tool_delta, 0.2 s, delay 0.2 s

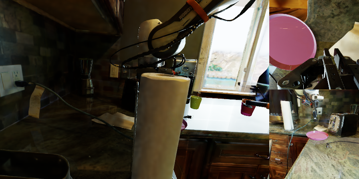R 75 192 574, 9 99 9, -99 9 -6, 15. Camera 309, 2 22 97, 100 -8 0

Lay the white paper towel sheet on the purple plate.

R482528487497508532499
